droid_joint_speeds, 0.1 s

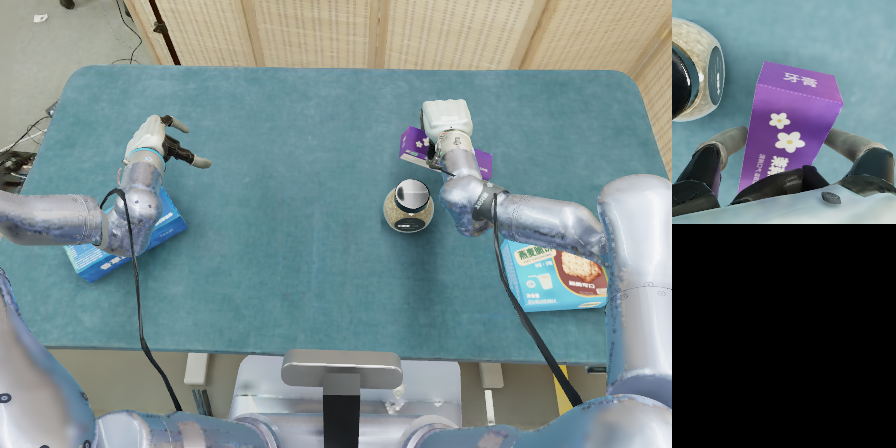R joints 63 -97 31 -67 -9 50 -69, 568 -151 108, 7 12 -99, 99 11 8, 57, tips 4 92 120, -9 140 136, -17 81 89, -32 82 77, -48 76 69. L joints -51 -77 -21 -84 1 55 14, 533 302 130, 46 -68 -57, 80 60 -6, 88, tips 14 76 133, 27 154 141, 39 79 103, 47 79 80, 66 76 77. Camera 7 -4 849, 46 3 -89, 4 -100 -1

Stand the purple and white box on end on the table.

[0.00, -0.01, 0.00, 0.02, 0.00, 0.00, -0.01, 0.91, 0.000, 0.000, 0.000, 0.000, 0.000, 0.000, 0.000, 0.000, 0.000, 0.000, 0.000, 0.000, 0.000, 0.000, 0.000, 0.00, 0.00, 0.00, 0.00, 0.00, 0.00, 0.00, 0.07, 0.000, 0.000, 0.000, 0.000, 0.000, 0.000, 0.000, 0.000, 0.000, 0.000, 0.000, 0.000, 0.000, 0.000, 0.000]
